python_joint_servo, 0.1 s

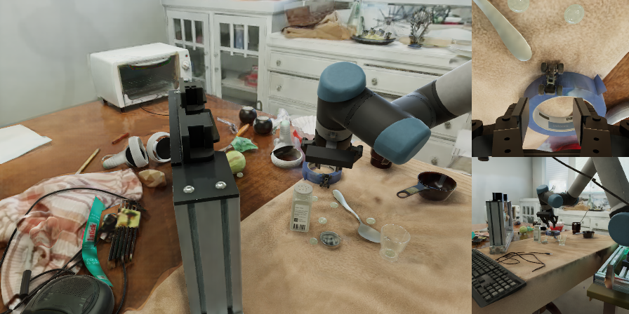R joints -185 -62 106 -151 -115 -126, 645 -23 84, 23 -44 -87, 89 46 1, 35. Camera 316 595 498, 63 -59 -51, -69 -72 -2
arm.servo_j([-3.225, -1.077, 1.847, -2.644, -2.005, -2.201])
arm.gripper.move(0.035)

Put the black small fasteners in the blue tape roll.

arm.servo_j([-3.230, -1.063, 1.848, -2.661, -2.004, -2.207])
arm.gripper.move(0.036)
